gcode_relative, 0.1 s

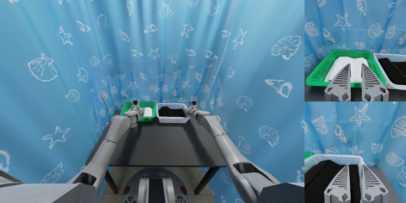R 622 -312 150, 92 -2 -40, 0 -100 4, 49. L 554 133 185, 90 -3 -43, -1 -100 6, 43. Base. Camera -117 23 656, 86 0 -51, 0 -100 0

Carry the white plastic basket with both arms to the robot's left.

T1 G91 G1 X1.2 Y-3.5 Z1.5 A0.3 B0.6 C-0.2 S49.8
T2 G91 G1 X0.0 Y0.0 Z0.0 A0.0 B0.0 C0.0 S45.1
